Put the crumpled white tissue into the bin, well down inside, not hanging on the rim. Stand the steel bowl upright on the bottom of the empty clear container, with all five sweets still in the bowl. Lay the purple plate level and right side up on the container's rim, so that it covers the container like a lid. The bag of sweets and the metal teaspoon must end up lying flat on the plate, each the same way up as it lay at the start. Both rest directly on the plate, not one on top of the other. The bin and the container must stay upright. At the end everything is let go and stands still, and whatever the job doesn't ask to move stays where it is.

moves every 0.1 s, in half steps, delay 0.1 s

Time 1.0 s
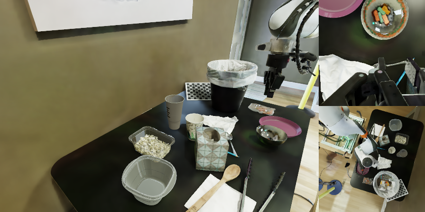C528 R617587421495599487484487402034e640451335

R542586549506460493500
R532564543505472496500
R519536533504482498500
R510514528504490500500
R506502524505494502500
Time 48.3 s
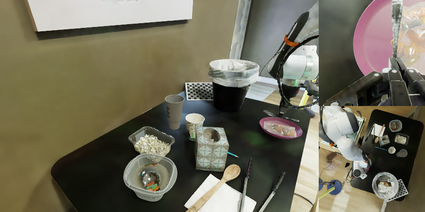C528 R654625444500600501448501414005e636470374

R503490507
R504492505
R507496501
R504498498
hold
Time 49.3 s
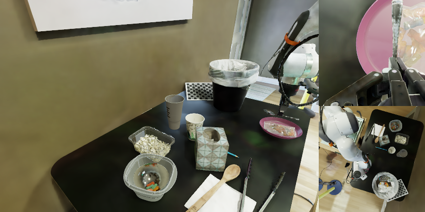C528 R655624445500600500449500414005e636471374

R500562509
R500578511
R499576513
R501568517505504502495
R501546517507502501495
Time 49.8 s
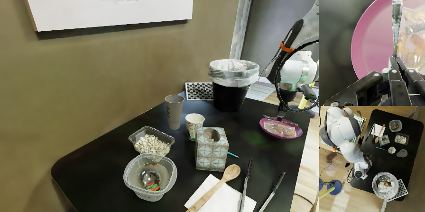C528 R655632444501600497448498415005e636475379

R500526520507502501495
R499512518507500501495
R498506516508500503495
R498506514508500503514
R499506512505500502514
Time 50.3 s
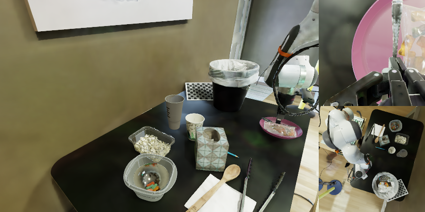C528 R655637445501600497447498415005e636479382

R500506509505500502513
R502506504
R501504502
hold
hold
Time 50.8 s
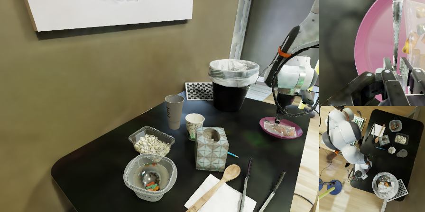C528 R655637447500600500447500415019e637479383

hold
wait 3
R500478500
R500458500
R504444505493500503500
R511432506486502508500
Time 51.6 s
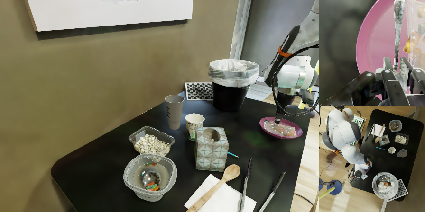C528 R655636447500600501447500415019e638479382

R525432511475504513505
R536438521468504516505
R548446529464504518500
R555454535462504519500
R560464537462504519500
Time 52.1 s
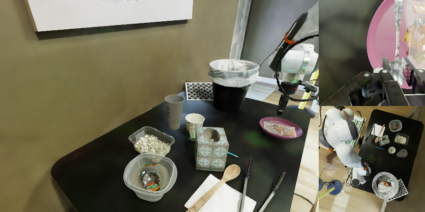C528 R658625452489599488445484418024e641477380

R559472539462504519500
R563476542460504518500
R562474547460502518500
R559478544467502515500
R554484542472500510500
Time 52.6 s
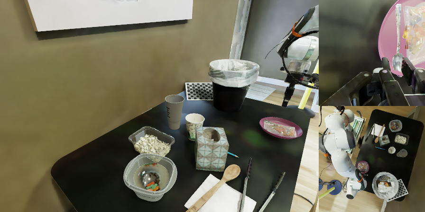C528 R667617459474592470446460426024e650486386

R536494526479500503500
R520500515485498500500
R508502503488498497500
R503498497489498496500
R503494492489500496500
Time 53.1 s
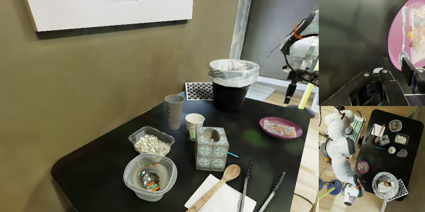C528 R672617464469588465448453428024e655496391

R504492489489500496500
R507494490491502495500
R506498493493502494500
R505500496
hold
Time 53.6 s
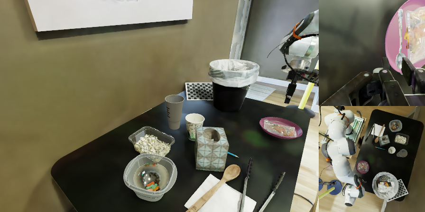C528 R672616463470587461448451430024e655497392

hold
hold
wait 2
R494520492
R487540482
R476576467
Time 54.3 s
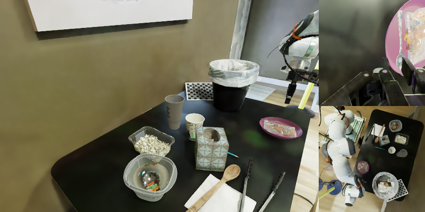C528 R672617463471587460447451431024e655498392

R467604456
R463608455
R462600460507500501500
R469572470508500503500
R476550480508500503500
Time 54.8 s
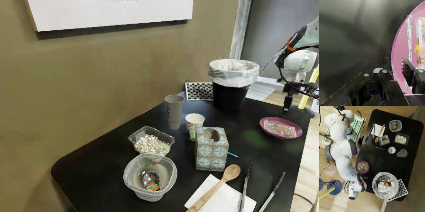C528 R668633455472586458447450432024e653502394

R483526490508500503500
R488512499509500505500
R490504502509500505500
R490504502509500505500
R490504502509500505476
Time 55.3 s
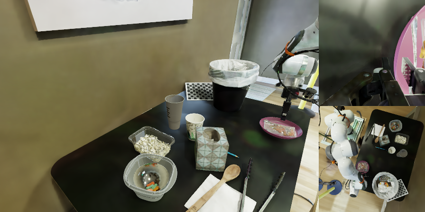C528 R667637453473586457447449432024e653503395

R490504502509500505476
R493502499508500503479
R495498498505500502489
hold
hold
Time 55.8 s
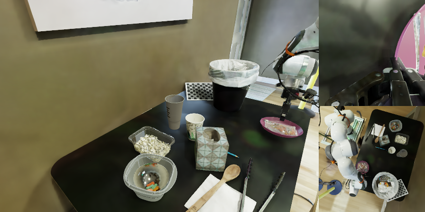C528 R666638454471587460447451431002e653502394

hold
hold
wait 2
R497478499
R497458497
R477426482
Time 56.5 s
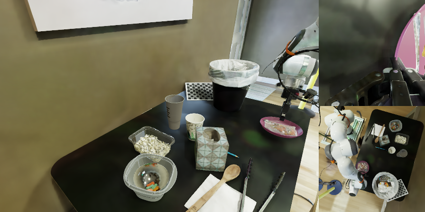C528 R666638454471588461447452430002e652500394

R453400464
R416384434
R387376413
R366384396
R356394387
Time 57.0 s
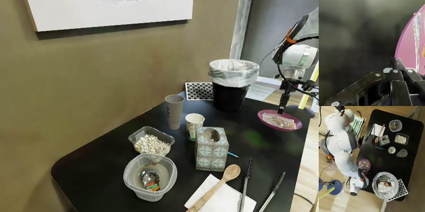C528 R654622448470587461450451429002e647486386

R352408384
R352418384498504496498
R352428389500504496498
R352432393500504496498
R350440398500506496498
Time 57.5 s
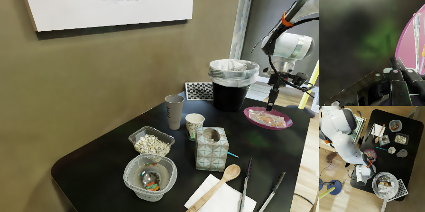C528 R625608429470587459451450429002e637467370

R348444404502506495498
R346450411502506495498
R344454414502506495498
R342460419500506496498
R340466425500506496498
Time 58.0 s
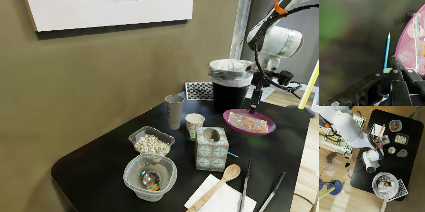C528 R594600410471587459451450428002e630458354

R338472430500506496498
R335478433500506496498
R329484436501506497498
R326490439501506497498
R323496441499506498498
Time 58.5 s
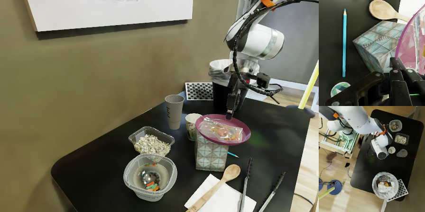C528 R566597396472587460451451428002e624455347

R318502445499506498498
R312510450497506499498
R304518454496506500498
R308524456495506498498
R310528457495506498498
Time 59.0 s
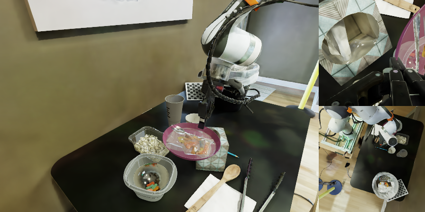C528 R533597380473588462451453426002e614458346

R331528466495506498498
R350528473496506500498
R384524486496506500498
R409520497497506497498
R438512508497504497498
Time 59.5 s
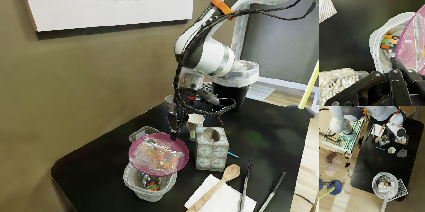C528 R508600370472588461451452427002e603464350

R456508515
R469504518
R476504515
R478502514
R480502513
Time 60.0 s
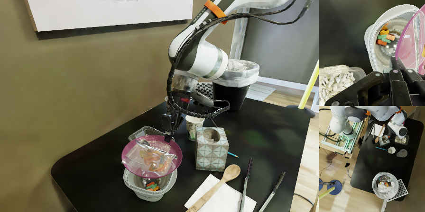C528 R504601370471587461451451428002e600466351

R482502513
R488502508
R495502502
hold
R503498497
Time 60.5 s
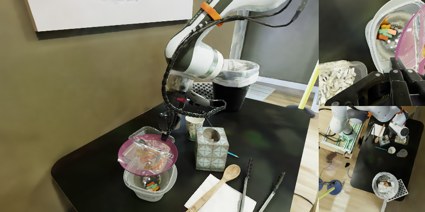C528 R501602372472588461449452429002e599468353

R505496498
R505496498
R504496500
R504496500
R504496498
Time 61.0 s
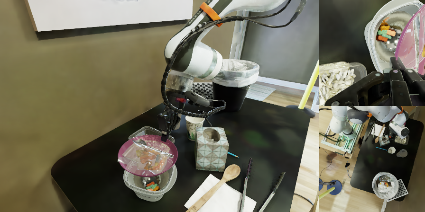C528 R501602372472587460449451429002e598469353

R504496498
R502496499
R502496499
R502518499
R504542498
R504564498
R503582501
R497582503
R492574506
R486552508504500505498
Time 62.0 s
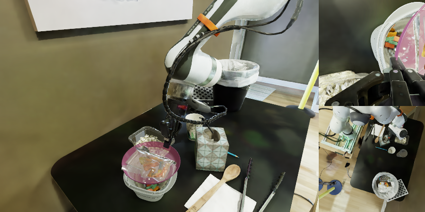C528 R504610370474587459448452430002e596472356

R483532510503500507498
R481520511503500507498
R483514510503502507498
R484514509503502507498
R485514507503502507498
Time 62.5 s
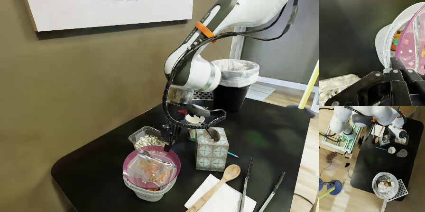C528 R503614371474587459448452430002e595474357

R486514504
R489512500
R492506497501500502516
R495500498500500500516
R497496499500500500514
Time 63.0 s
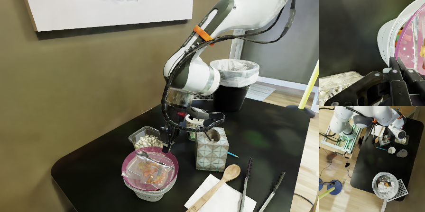C528 R502616372472587460449451429008e594475358

R500498500500500500505
hold
R505500498
R505500498
R505500498
R505500498
R505500498
R505500498
R512480508
R517458519
R525410531499500498540
R534364537499500498540
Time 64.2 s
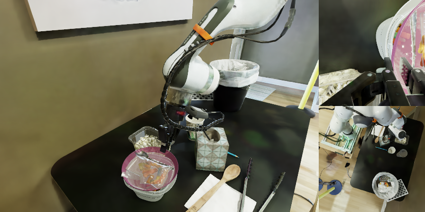C528 R501615372471587461449451429018e594475358

R540340535498500496540
R543334529500500496540
R542366516499500494540
R541400508500500491540
R538444501500500491531
